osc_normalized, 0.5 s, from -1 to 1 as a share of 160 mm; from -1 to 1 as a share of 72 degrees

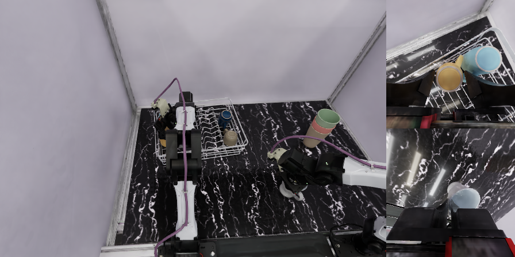R 202 -91 90, 41 6 -91, 53 -83 18, 7. L 493 390 107, 33 71 -62, 91 -41 1, 84. Camera -115 290 836, 64 -3 -77, -5 -100 0

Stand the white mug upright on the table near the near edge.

[-0.004, -0.001, 0.001, 0.000, 0.000, 0.000, 1.00, 0.001, 0.003, 0.003, 0.000, 0.000, 0.000, -0.91]
